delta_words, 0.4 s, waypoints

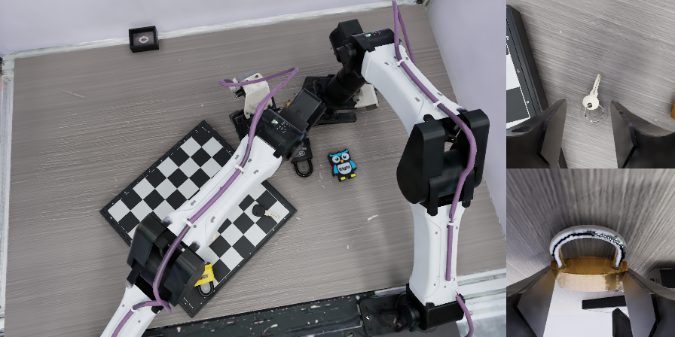R 131 738 345, -25 97 -6, 17 -2 -99, 66. L 4 703 277, -35 74 57, 87 3 49, 42. Camera 755, 0 96 27, 100 0 0

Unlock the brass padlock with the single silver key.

R right 0 close 41 L right 3 down 26 away 1 tipaway 0 close 1
